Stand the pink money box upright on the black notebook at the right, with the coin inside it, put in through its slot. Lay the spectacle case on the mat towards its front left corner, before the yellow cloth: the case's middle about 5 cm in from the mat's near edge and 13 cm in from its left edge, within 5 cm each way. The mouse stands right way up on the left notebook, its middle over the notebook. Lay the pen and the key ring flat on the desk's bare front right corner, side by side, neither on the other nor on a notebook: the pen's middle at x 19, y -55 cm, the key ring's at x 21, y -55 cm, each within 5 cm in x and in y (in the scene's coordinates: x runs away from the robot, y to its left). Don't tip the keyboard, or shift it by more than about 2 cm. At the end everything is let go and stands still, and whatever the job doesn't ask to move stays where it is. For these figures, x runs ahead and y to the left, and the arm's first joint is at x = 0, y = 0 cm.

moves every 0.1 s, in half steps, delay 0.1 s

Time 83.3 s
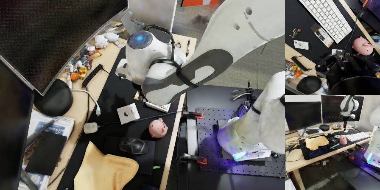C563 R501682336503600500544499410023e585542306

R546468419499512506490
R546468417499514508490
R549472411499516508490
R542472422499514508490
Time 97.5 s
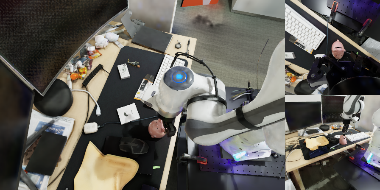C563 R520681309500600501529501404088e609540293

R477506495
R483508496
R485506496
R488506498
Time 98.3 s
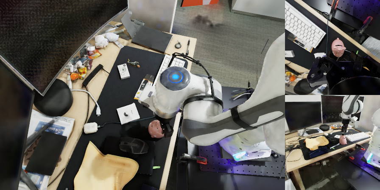C563 R517682309499600500530501405088e606540294

hold
hold
hold
R502496502
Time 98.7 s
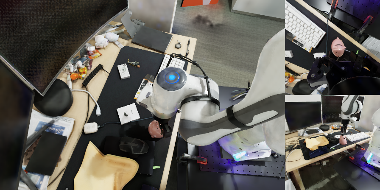C563 R517683308500600500530500405088e604540295

R502496502
R502496502
R502496502
R502496502
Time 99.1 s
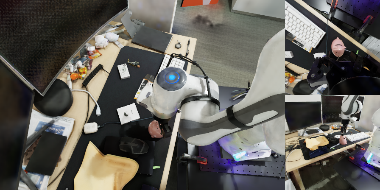C563 R517682308500600500529500404088e604540295

R502496502
R502512502
R502526502
R502548500
R500568500500502500500
R502578500
R500580502
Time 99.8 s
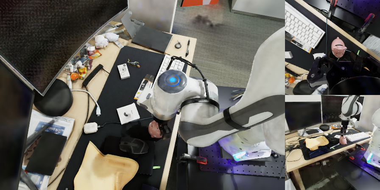C563 R516686308499600500528500404088e600540296

R500570502
R500558502
R498548500
R496542501
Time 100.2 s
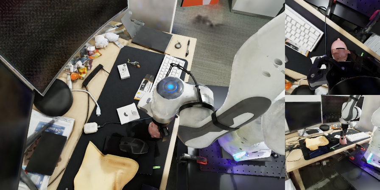C563 R517694308500600500527500404088e590540299

R496530501
R494522501
R494516501
R494512501
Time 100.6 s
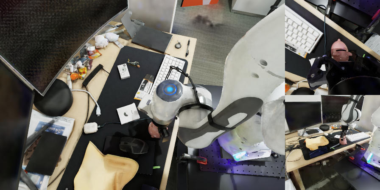C563 R517698308500600500527500404088e586541300

R494512501500498500460
R496510501500498500460
R496510501500498500460
R498508500500500500460
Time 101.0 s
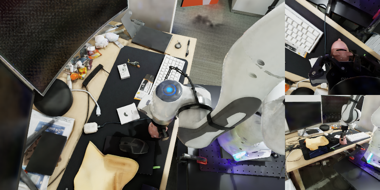C563 R517698309500600500528500404071e585541301

R500504500500500500460
R500504500500500500460
R500504500500500500460
hold
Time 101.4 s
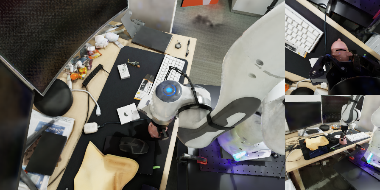C563 R516698309500600500528500404071e585541301

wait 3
R500492500
R500480500
R500456500
R502432500
R504412499
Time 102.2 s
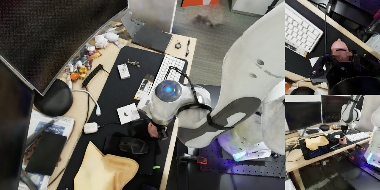C563 R516697309500600500527500404071e586541300

R505400495
R509410493
R511426491
R515448490
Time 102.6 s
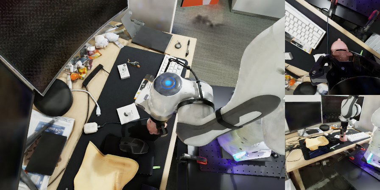C563 R515686310500600502526502404071e597540296

R515466490496496499490
R517478490494496499490
R515484488494496499490
R515486488494496499490
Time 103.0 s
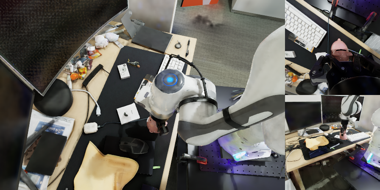C563 R515684310499600502527502404071e601540295

R515486488494496499490
R513486490
R509488495
R508492497
